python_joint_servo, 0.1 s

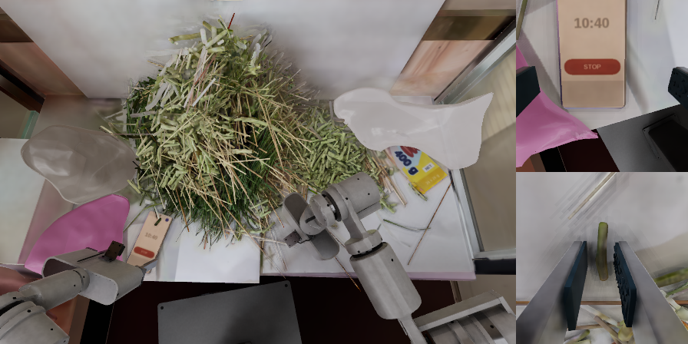R joints -66 77 70 -79 20 98 -98, 412 -307 9, -1 0 -100, 91 41 -1, 19. L joints -99 -107 137 -94 11 96 -18, 423 133 75, 26 -14 -96, -46 -89 0, 94. Torso joints 283. Base. Camera 332 -197 776, 35 -3 -94, -16 -99 -3
right.servo_j([-1.150, 1.338, 1.220, -1.379, 0.349, 1.713, -1.703])
right.gripper.move(0.019)
left.servo_j([-1.729, -1.870, 2.393, -1.643, 0.187, 1.684, -0.318])
left.gripper.move(0.094)
torso.move(0.283)
base.move(0.000, 0.000, 0.000)

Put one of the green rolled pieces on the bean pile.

right.servo_j([-1.150, 1.338, 1.220, -1.377, 0.349, 1.711, -1.704])
right.gripper.move(0.000)
